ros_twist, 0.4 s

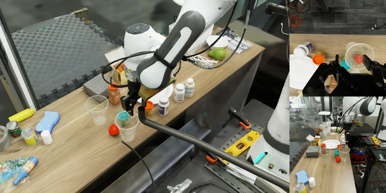R 444 229 155, 0 3 -100, -2 100 3, 57. Camera -88 680 912, 52 -48 -70, -68 -73 0

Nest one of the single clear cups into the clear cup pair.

twist: {linear: {x: 0.006, y: 0.033, z: -0.017}, angular: {x: -0.01, y: 0.00, z: -0.01}}
gripper: {position: 0.057}
